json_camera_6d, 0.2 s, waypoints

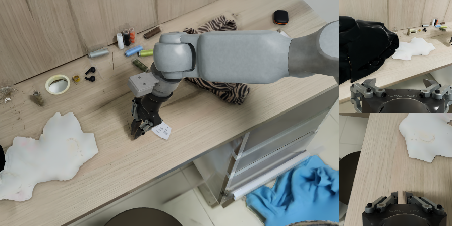R -92 58 1056, -36 62 70, -55 -75 38, 15. L -398 368 680, -6 -40 91, 100 -9 3, 101. Camera 977, 0 -50 -87
{"right": {"position": [-0.092, 0.058, 1.056], "rotation": [-0.755, 0.247, -0.607, -0.547, -0.747, 0.377], "gripper": 0.015}, "left": {"position": [-0.398, 0.368, 0.680], "rotation": [-0.069, -0.910, -0.409, 0.996, -0.089, 0.030], "gripper": 0.101}}

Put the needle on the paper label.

{"right": {"position": [-0.094, 0.059, 1.056], "rotation": [-0.821, 0.129, -0.557, -0.409, -0.813, 0.415], "gripper": 0.014}, "left": {"position": [-0.398, 0.368, 0.680], "rotation": [-0.069, -0.910, -0.409, 0.996, -0.089, 0.030], "gripper": 0.101}}
